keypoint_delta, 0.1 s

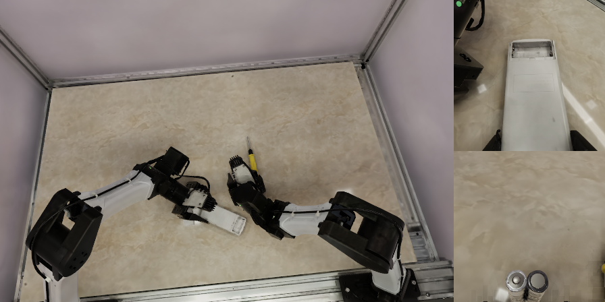R 17 882 301, -35 49 80, 91 -5 42, 44. L -69 879 184, 73 60 -33, -41 -1 -91, 53. Camera 896, -2 92 39, 100 2 0

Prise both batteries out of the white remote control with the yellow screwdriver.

R498489501492489504501492506 L500500500506500512494500488
